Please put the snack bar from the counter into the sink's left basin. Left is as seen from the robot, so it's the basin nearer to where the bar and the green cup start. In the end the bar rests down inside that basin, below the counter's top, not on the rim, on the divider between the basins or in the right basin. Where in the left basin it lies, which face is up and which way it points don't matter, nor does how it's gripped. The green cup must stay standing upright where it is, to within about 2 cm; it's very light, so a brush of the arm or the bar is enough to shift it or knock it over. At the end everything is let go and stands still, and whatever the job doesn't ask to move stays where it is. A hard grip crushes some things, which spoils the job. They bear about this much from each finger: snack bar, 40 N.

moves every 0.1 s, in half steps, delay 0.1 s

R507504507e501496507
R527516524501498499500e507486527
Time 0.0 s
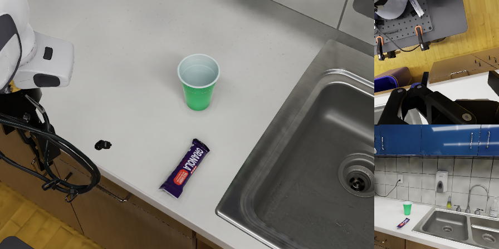C558 R441696359495599487430506571087e422616251

R557534550503496497500e517472559
R595558580503494494500e530460597
R629584602503490494500e549450635
R654610615503486494500e571448668
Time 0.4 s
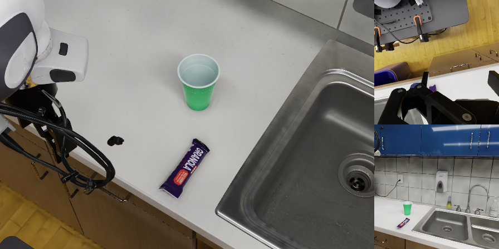C558 R448701365498599489429506571087e424613258

R668632620501482496500e596456690
R672652616501478499500e620470700
R669668608504476501500e639490698
R658678594506474506500e651510686
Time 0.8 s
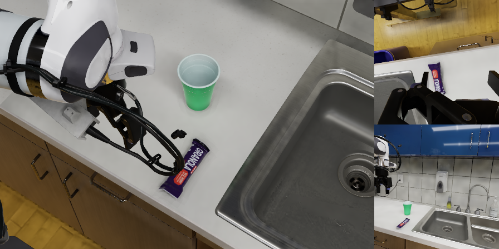C558 R472720380503600492425508565087e435608280

R642678578507474507500e655530667
R622670561509476506500e645544643
R597650550510478504500e628552615
R570620540510480504500e608548584
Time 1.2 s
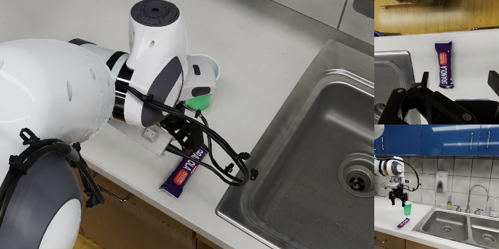C558 R493746389502600496418504557087e455610303

R544578532509484503500e575538555
R524538527506490503500e541522529
R511510523504492499500
R507494518504494499500
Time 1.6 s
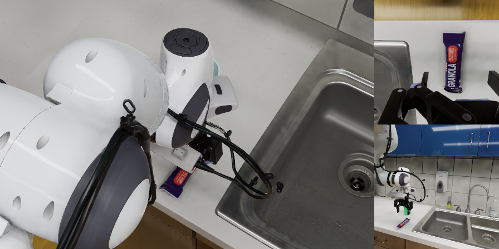C558 R499760392499600498415500553087e467616313

R507490513503496497500
R506492508
R504494507
R503494506
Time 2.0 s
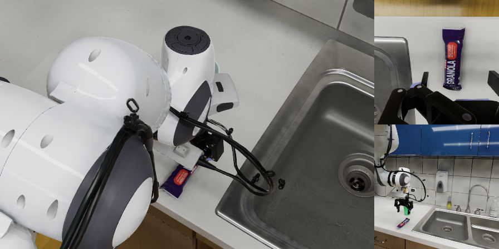C558 R500760393499600499415500552087e467616313

R503496503
hold
hold
hold
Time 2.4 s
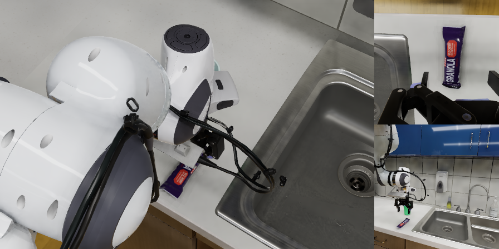C558 R500759394500600500414500551087e467616313

hold
R497522503
R494544506
R493566507500500500493
R492584506499504501493
R494592506499506501490
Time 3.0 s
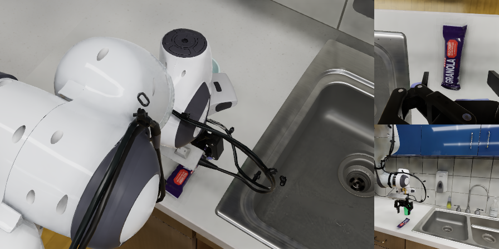C558 R500763395500600500413500548083e469618315

R497592506499508501500
R501584507500508500495
R503576508500508500500
R504558507499506499500
